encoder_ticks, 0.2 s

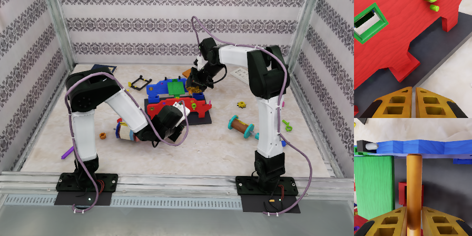R joints 25 110 87 -41 -22 27, 387 -51 114, 20 51 -83, 12 -86 -50, 13. L joints -64 99 33 27 -35 -3, 258 8 43, 80 -31 -51, -51 -80 -32, 0. Camera -534 -14 820, 73 2 -69, 2 -100 0
2337,3297,3034,1584,1792,2350,13,1323,3178,2428,2352,1651,2009,0

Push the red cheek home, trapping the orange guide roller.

2337,3297,3034,1583,1792,2350,0,1336,3208,2441,2418,1629,2013,0
